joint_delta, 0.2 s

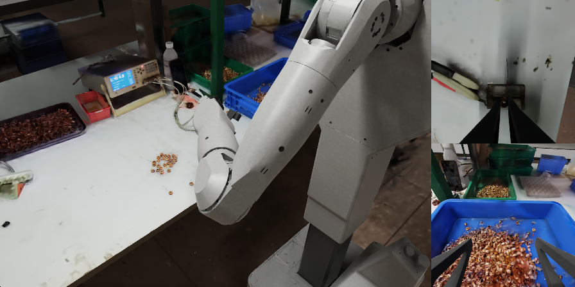R joints 31 -5 -3 125 -3 -27 0, 447 -260 175, 92 -2 -39, -1 -100 4, 89. L joints -1 48 -33 -111 -19 37 60, 386 187 45, 7 -33 -94, -99 -13 -3, 11. Camera -349 883 858, 58 -53 -62, -67 -74 0

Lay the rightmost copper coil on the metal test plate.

R502499498497499505501500 L499499500503501494500489
